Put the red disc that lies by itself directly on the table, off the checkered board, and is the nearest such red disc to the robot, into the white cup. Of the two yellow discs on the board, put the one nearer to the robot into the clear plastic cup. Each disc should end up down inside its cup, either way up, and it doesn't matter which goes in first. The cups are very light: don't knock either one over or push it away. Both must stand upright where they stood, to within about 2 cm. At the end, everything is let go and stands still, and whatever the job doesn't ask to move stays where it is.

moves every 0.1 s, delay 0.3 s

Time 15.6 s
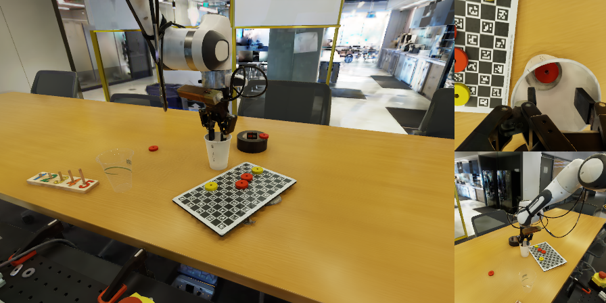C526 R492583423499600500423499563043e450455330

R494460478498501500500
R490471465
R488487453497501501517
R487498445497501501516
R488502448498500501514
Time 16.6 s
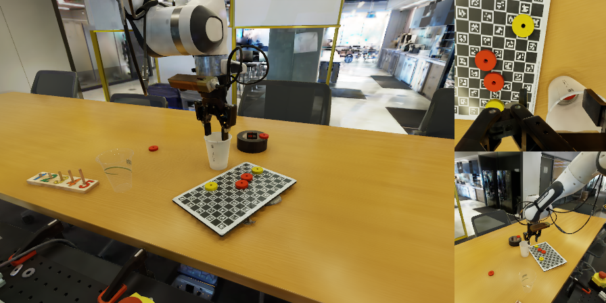C526 R492574406503600496424504564060e442445319

R495522463499499498500
R496525470
R497524478499499498500
R498521485
R499515493
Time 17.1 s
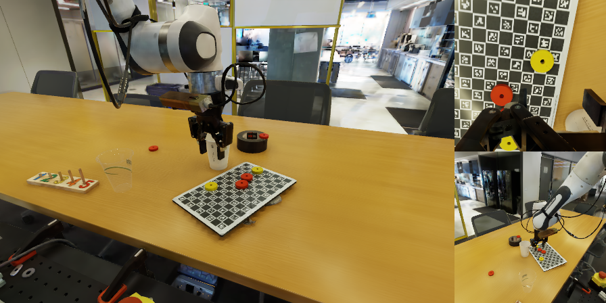C526 R489582392504600494423507564060e440442316

R500514498
R501513500
R501513501
R501513501
R501513501
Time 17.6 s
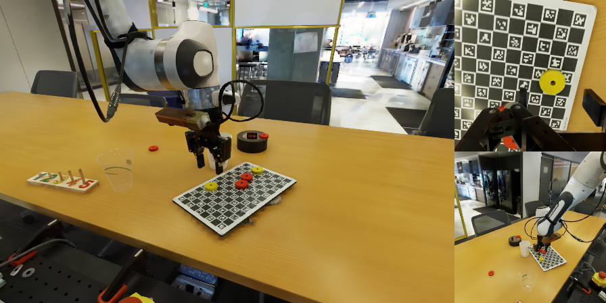C526 R488589386505600493422508562060e441443317

R501512501
R500511502
R500510502
R500507502
R500504502
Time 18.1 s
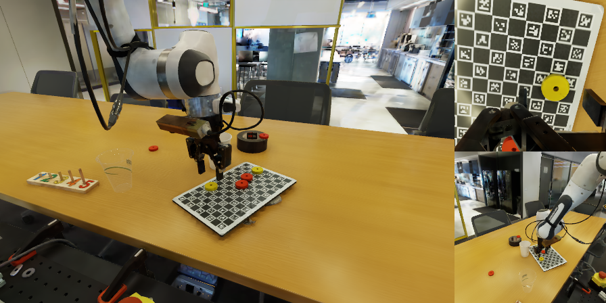C526 R488593385505600494422508562060e443445318

R501502503
R501501503
R501500503
R501500503
R501501503
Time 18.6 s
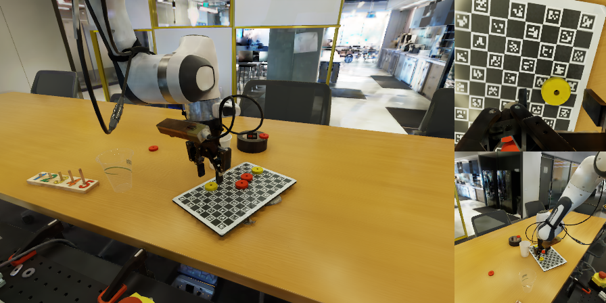C526 R488595385505600494422508562060e444445319

R501501502
R501501502
R501500501
hold
R502500501
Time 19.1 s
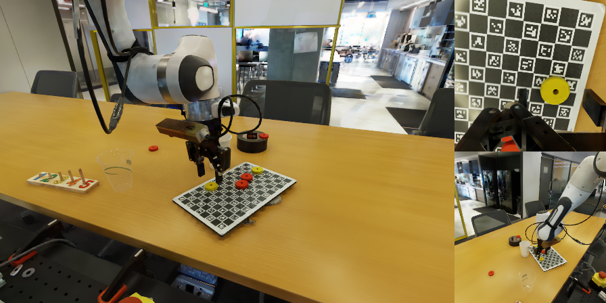C526 R488595386505600494423508563060e444446320

R501500501
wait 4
R499510503
R498520505
R499522505
R499522504
R501514503
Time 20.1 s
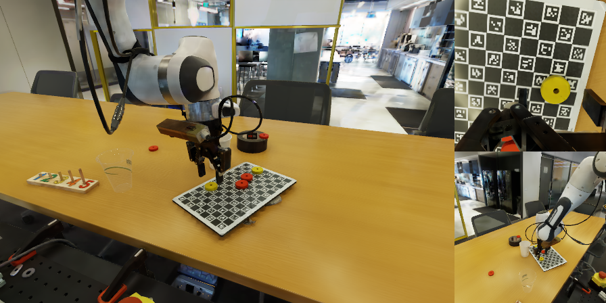C526 R488596386506600494423508563060e445446321

R502507502
R502502502
hold
hold
hold
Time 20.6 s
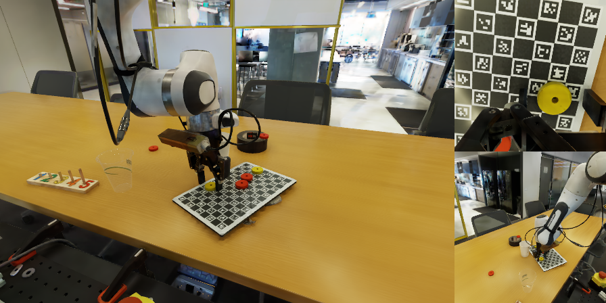C526 R488602387505600493423508563060e447450324

R499499500501501500460
R499500499500500500460
R499500499500500500460
R499500498500500500460
R499500498500500500460
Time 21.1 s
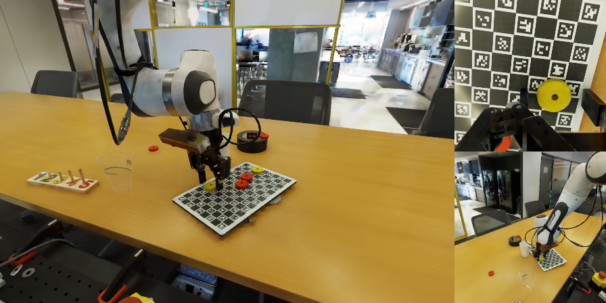C526 R488602388505600494423508563053e447450325

R499500498500500500464
R499485498500500500464
R499471498500500501464
R493449499
R486431497
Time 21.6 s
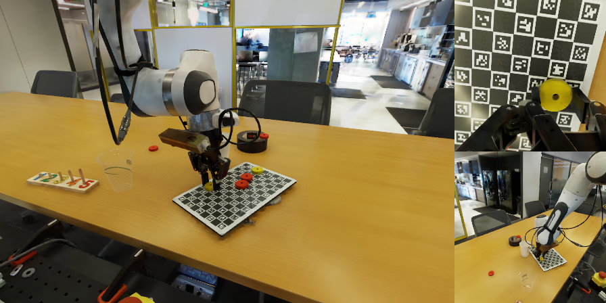C526 R488602388505600494423508563036e447449324

R476430496
R469436493
R461450490501498503490
R456461490501498504490
R451471490501498505490
